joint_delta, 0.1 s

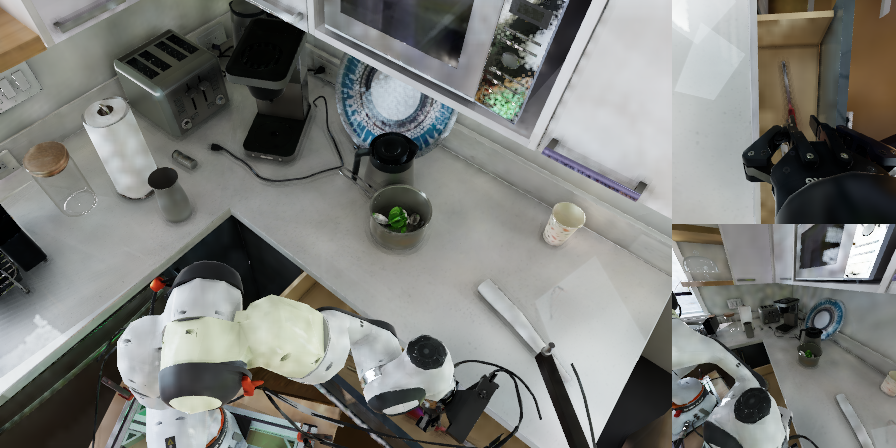R joints -64 7 -9 -138 -12 158 -126, 149 -536 -1, -5 -26 -97, -89 44 -7, 32. Camera -168 -367 1176, 55 14 -82, 24 -97 0

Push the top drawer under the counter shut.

R479450479492550376618493
